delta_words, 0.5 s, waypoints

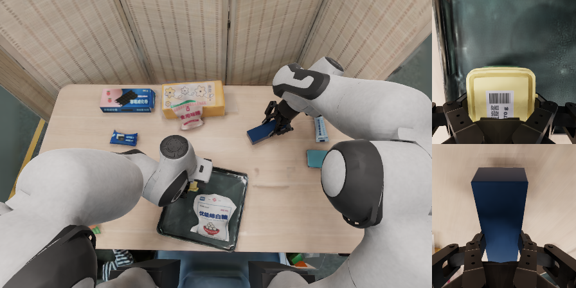R 196 847 421, -42 89 -18, 41 1 -91, 42. L -107 869 218, 0 100 -1, -22 -1 -97, 65. Camera 913, -1 92 39, 100 1 0

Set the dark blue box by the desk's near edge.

R right 2 down 1 near 1 tipaway 0 close 6 L right 0 tipaway 0 close 10
